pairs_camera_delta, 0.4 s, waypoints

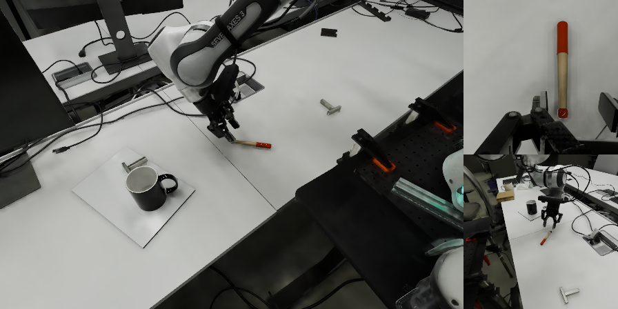R 7 -68 803, 55 62 56, -22 76 -62, 56. Camera 633, -3 -63 -77

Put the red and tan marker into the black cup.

position x=+16 y=+20 z=+25 rotation rx=+0.6 ry=+0.4 rz=+1.4 grip=-1
